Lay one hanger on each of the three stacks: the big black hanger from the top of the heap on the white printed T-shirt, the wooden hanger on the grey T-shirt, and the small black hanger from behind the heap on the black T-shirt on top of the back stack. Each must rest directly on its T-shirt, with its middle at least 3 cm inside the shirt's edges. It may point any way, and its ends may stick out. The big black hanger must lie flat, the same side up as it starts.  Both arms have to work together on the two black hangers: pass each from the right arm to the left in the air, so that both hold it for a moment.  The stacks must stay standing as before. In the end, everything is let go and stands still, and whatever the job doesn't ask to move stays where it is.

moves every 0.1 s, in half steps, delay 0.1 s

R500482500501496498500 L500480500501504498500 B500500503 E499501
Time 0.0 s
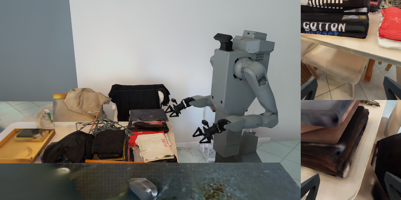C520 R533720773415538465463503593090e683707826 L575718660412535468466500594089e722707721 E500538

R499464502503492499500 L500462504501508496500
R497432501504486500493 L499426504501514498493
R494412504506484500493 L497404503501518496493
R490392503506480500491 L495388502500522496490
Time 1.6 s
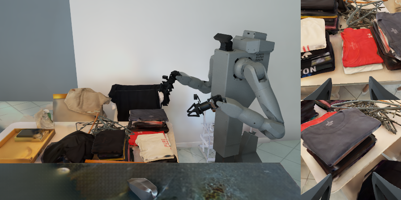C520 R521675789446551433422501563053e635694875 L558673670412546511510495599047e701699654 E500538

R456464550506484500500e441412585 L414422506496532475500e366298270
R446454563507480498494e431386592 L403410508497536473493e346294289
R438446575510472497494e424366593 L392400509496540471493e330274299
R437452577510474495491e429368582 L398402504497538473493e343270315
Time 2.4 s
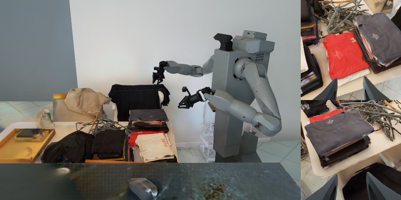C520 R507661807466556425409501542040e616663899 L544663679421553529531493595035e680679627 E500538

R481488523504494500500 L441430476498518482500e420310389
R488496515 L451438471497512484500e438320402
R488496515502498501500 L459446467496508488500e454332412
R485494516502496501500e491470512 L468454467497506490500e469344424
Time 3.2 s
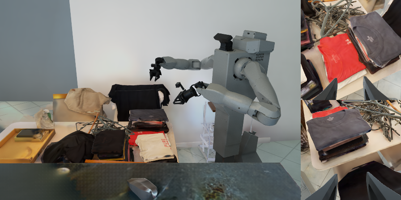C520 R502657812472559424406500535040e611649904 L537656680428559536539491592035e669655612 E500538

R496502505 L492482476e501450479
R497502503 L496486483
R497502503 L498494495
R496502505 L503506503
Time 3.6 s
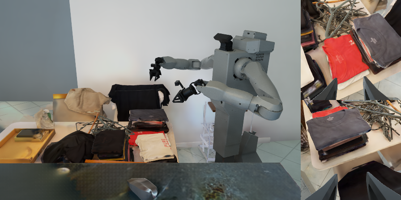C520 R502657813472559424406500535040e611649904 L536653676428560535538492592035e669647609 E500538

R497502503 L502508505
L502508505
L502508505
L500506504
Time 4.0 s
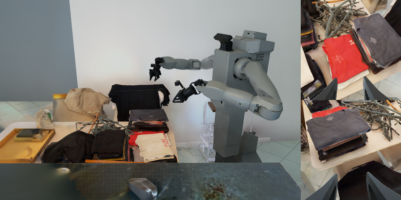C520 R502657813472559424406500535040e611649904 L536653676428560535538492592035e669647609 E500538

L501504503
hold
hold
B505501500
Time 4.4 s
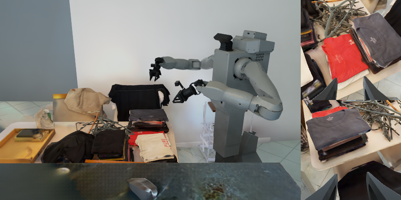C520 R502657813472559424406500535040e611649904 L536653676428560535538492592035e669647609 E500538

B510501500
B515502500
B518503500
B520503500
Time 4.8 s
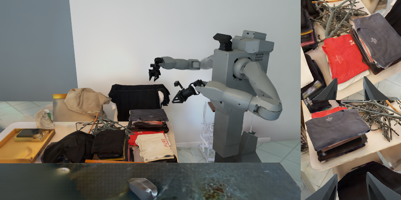C520 R500657812472559424406500535040e609649903 L534654676428560535538491592035e667647608 E500538

B520503500
B520503500
B520503500
B520503500
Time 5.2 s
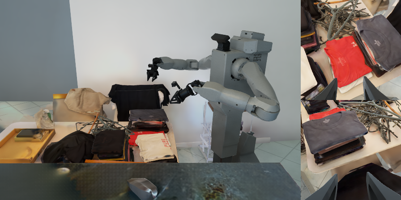C520 R496657810472559424406500535040e605649901 L530654673428560535538491592035e663647606 E500538

B520504500
B520504500
B520504500
B520503500
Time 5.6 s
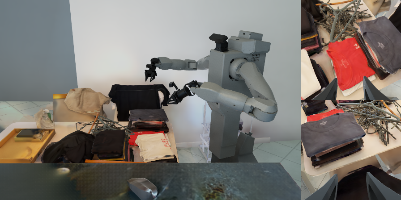C520 R492657808472559424406500535040e600649899 L526654671428560535538491592035e659647604 E500538

B520503500
B520503500
B520503500
B520503500
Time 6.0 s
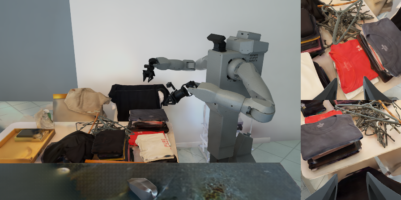C520 R487657805472559424406500535040e596649897 L522654669428560535538491592035e654647601 E500538

B520503500
B520503500
B520504500
B520504500
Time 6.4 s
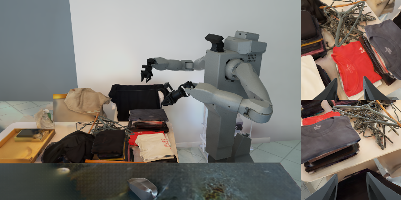C520 R483657803472559424406500535040e592649894 L517654667428560535538491592035e650647599 E500538

B520504500
B520503500
B520503500
B520503500
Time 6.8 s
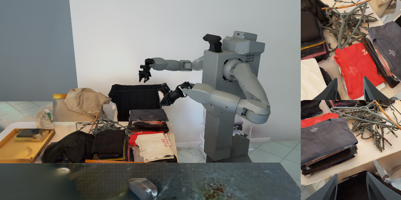C520 R479657801472559424406500535040e587649892 L513654664428560535538491592035e646647597 E500538

B520503500
B520503500
B520503500
B520504500
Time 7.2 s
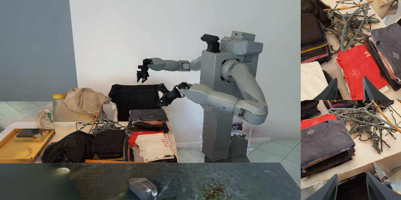C520 R474657799472559424406500535040e583649890 L509654662428560535538491592035e641647595 E500538

B520504500
B520504500
B520503500
B520503500
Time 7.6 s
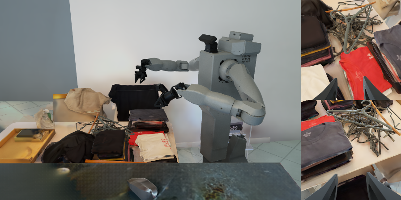C520 R470657796472559424406500535040e579649887 L504654660428560535538491592035e637647592 E500538

B520503499
B520503499
B519503500
B519503500
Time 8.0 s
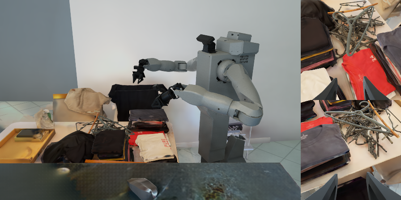C520 R466657794472559424406500535040e574649885 L500654657428560535538491592035e633647590 E500538

B519504500
B520504500
B520504500
B520503500
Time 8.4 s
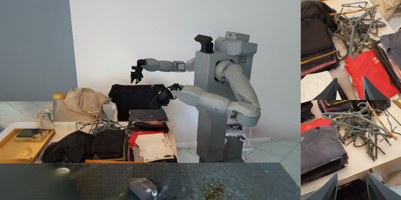C520 R462657792472559424406500535040e570649883 L496654655428560535538491592035e629647588 E500538

B520503500
B520503500
B520503500
B520503500
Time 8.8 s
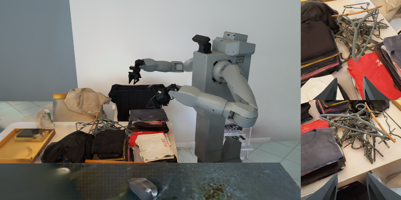C520 R457657789472559424406500535040e566649881 L491654653428560535538491592035e624647585 E500538

B520503500
B520504500
B520504500
B520504500
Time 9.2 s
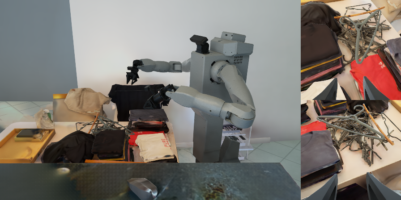C520 R453657787472559424406500535040e562649878 L487654651428560535538491592035e620647583 E500538

B520503500
B520503500
B520503500
B520503500
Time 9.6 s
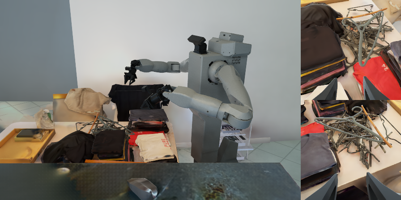C520 R449657785472559424406500535040e557649876 L483654648428560535538491592035e616647581 E500538

B520503500
B520503500
B520504500
B520504500
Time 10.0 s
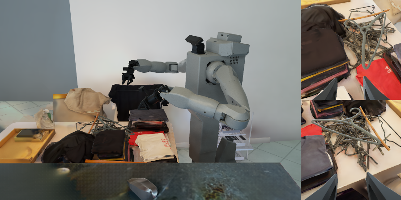C520 R444657783472559424406500535040e553649874 L478654646428560535538491592035e611647579 E500538

B520504500
B520503500
B520503500
B520503500
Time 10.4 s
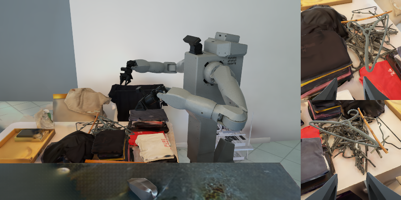C520 R440657780472559424406500535040e549649871 L474654644428560535538491592035e607647576 E500538

B520503500
B520503500
B520503500
B520504500
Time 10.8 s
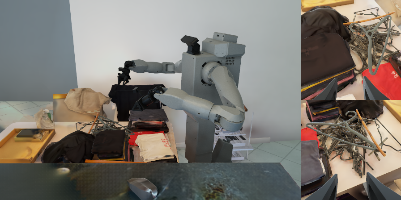C520 R436657778472559424406500535040e544649869 L470654642428560535538491592035e603647574 E500538

B520504500
B520504500
B520503500
B520503500
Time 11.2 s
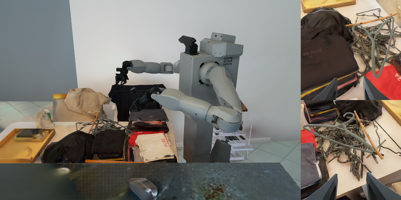C520 R431657776472559424406500535040e540649867 L465654639428560535538491592035e598647572 E500538

B520503500
B520503500
B520503500
B520503500
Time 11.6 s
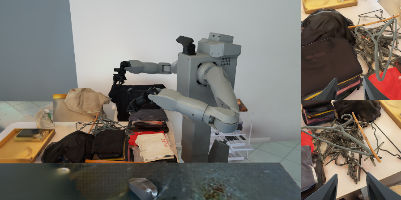C520 R427657773472559424406500535040e536649865 L461654637428560535538491592035e594647569 E500538

B520504500
B515503500
B510502500
B505502500
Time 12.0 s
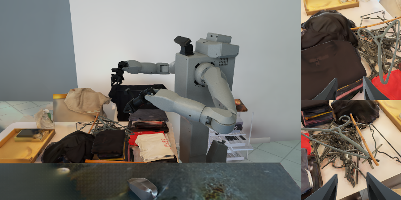C520 R423657771472559424406500535040e532649863 L457654635428560535538491592035e590647567 E500538

hold
hold
E471627
E471627
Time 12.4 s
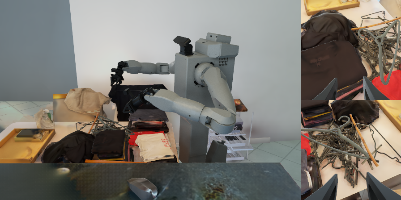C520 R422657771472559424406500535040e531649862 L457654634428560535538491592035e589647567 E499541

E484585
E500522
hold
hold
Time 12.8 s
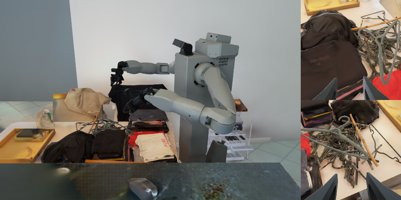C520 R422657771472559424406500535040e531648862 L457654634428560535538491592035e589647567 E494564

R493506494504494501500
R487512486506486502500
R481516478510480501500
R480500482507484504500
R478494482507486504500
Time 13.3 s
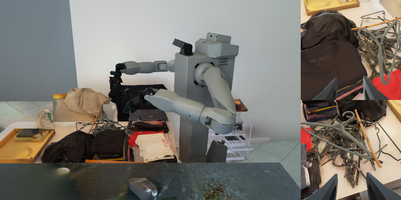C520 R421662768479562424404500526040e526642863 L457654634428560535538491592035e589647567 E494564

R481498485505486503500
R485510486508486502500
R485496486507488504500
R482492489507490504500
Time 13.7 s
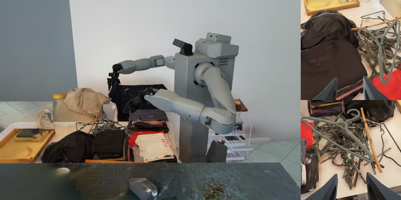C520 R419665765487564424401499517040e519628863 L457654634428560535538491592035e589647567 E494564

R483492495507492504500
R482498497507492504500
R485510494508490502500
R488522489510488501500
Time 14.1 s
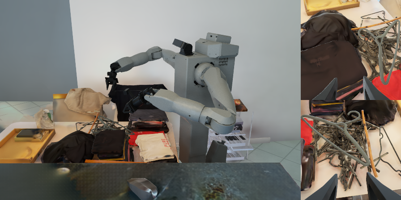C520 R415663763489565425401495510040e512609861 L457654634428560535538491592035e589647567 E494564

R487528486511486499500
R485528479511482499500
R475536471514472502500
R471546461518464501500
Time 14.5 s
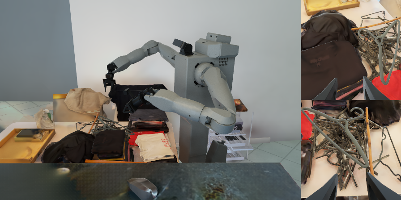C520 R412666760495569428400493500040e502595854 L457654634428560535538491592035e589647567 E494564

R465554454522458502500e391434387
R461564442522458502500e385442371
R461574434522456502500e384454358
R471564443518466501500e406464378
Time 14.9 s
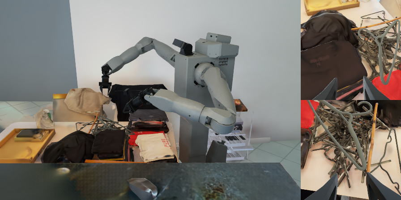C520 R407671755506575434402492482040e489586841 L457654634428560535538491592035e589647567 E494564

R477572438516470500500e413478380
R482578435512474501500e421490384
R487576439510478501500e429498393
R491574446508482500500e442504404
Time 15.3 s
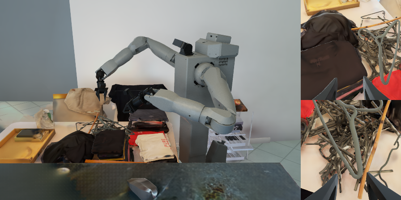C520 R403681746515579441406493466040e476582823 L457654634428560535538491592035e589647567 E494564

R494562459508488500500
R496548468506494500500
R497536479502496499500
R496528482504496501500
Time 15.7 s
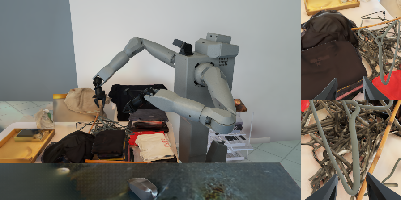C520 R402692739519581445409494460040e468581808 L457654634428560535538491592035e590647567 E494564

R495516470501494502500
R497510472501494502500e485478413
R497512481504494501500e491496446
R496514482
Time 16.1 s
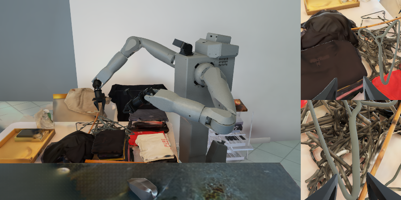C520 R401696736520582447410495458040e465576792 L457654634428560535538491592035e589647567 E494564

R495516486e498520491
R498518491e500524500 L498496499
R499516498
R500512500
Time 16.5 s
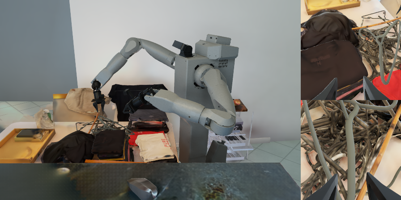C520 R400697733520582447410494457040e464577788 L457654634428560535537491592035e589649567 E494564

R500508500e498502485
R500504500e498498485
hold
R502500494
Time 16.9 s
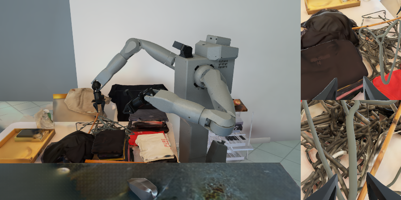C520 R400698734520582447410495457040e464578787 L457654634428560535537491592035e589650567 E494564

hold
R499504502
R499504502
hold
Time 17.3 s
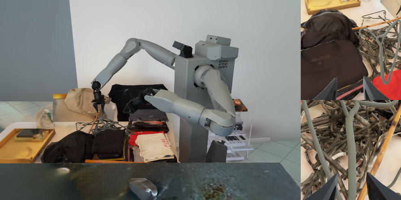C520 R400698733520582447410494457040e464578787 L457654634428560535537491592035e589650567 E494564

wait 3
R506528485500498500500
R511552468
R510556463 L500506500e495512488
R516560461 L499512502e495506486
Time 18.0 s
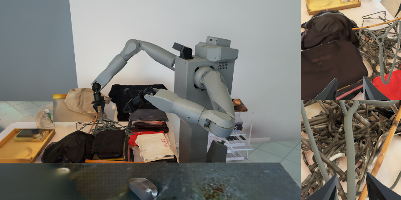C520 R401702731520583447410494457040e464580783 L457653634428560535537491592035e588651566 E494564

R514560462 L501504498e495502486
R512558476 L498486485
R509548480 L499492487
R504534485 L502506494e504490491
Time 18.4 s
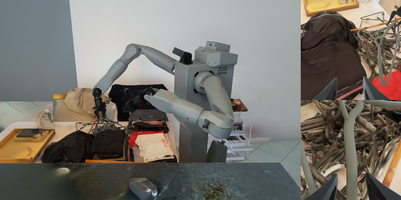C520 R403711725521582447411494455040e464587778 L456652635428559536538491592035e586652564 E494564

R504524486 L501510496e507480489
R502514492502500501461e499508487 L498492491e506478491
R503508497502500501461 L499476489
R501504498500500500476 L501498498
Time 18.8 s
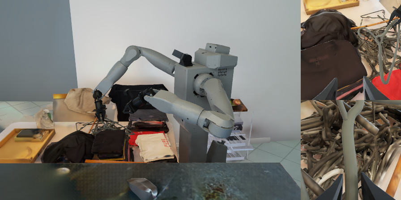C520 R404714723520583448410494456022e464590776 L457653634428559535538492592035e586652563 E494564

R500504500500500500484 L503518505
R500504500500500500484 L503518505
R500504500500500500484 L501516502
R500490500 L493512517
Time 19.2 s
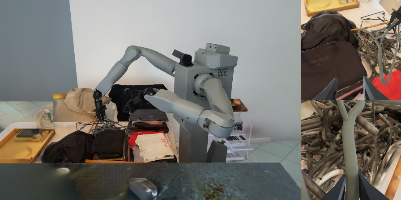C520 R404714723521583448411494456018e464590776 L457653635428560535538492592035e585651563 E494564

R500476500 L484506531501498496500
R504458501500502500490 L473508555502498494500
R501442502499504502490 L469514579504500491500e422494515
R498446501e520468526 L474512568504502493500e437480510
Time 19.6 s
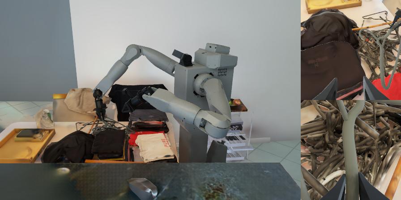C520 R405710723521583448410495456018e465587777 L454655639429562533535490593035e580652565 E494564

R505450505498508499490e522466533 L469502562502498494500e433476511
R515452512499514498490 L461490560501496496500
R523452516499516498490 L461498568502496494500
R523446516498518499490 L466512582505500491500
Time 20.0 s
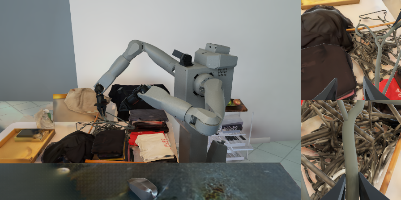C520 R408701724519583447408496461018e469579781 L448656650431565532531487594035e567649567 E494564

R524448519498522499490 L468518581503500490500e422480529
R530452520499522498490 L466514574502498492500e427468526
R537458524499522498490e544458553 L463498571502496494500
R540462527499524498490e549460558 L458492572502496494500
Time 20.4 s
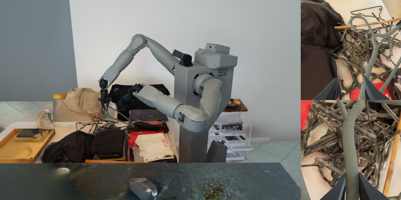C520 R413693728512583445403498475018e477569787 L442661664436570532529483594035e553647573 E494564

R542462530499524498490 L465506576502498492500
R538466529498522499490 L469516577502498492500e431466540
R538468522498518499490 L467518576502498492500e433456540
R536470520498518499490 L464502571500498492500
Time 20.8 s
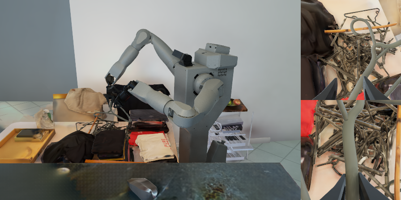C520 R421687735505583444400500491018e485562796 L436663677439573532525480595035e540644580 E494564

R528476518498516499490e538480537 L460492572502496494500
R523480514498512499490e532488535 L465504578502498492500
R518484511498510499490 L468516574502498492500e441476552
R509490506 L472520565502498492500e448472548
